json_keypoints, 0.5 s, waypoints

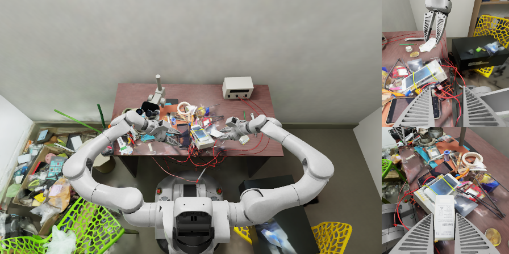R 507 -187 167, 24 50 -83, 91 -42 1, 42. L 455 67 202, -1 -73 -68, -100 3 -1, 60. Camera -105 27 1388, 48 -2 -88, 0 -100 2
{"right": {"points": [478.1, -247.4, 267.0, 478.6, -174.1, 167.1, 534.7, -200.0, 167.5]}, "left": {"points": [456.3, 155.1, 283.5, 414.6, 68.3, 201.4, 495.0, 66.2, 202.1]}}

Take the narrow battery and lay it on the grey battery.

{"right": {"points": [498.4, -370.0, 235.6, 532.7, -307.5, 135.9, 565.2, -344.4, 136.1]}, "left": {"points": [441.9, 193.4, 261.6, 401.0, 98.8, 187.7, 483.1, 98.8, 187.8]}}
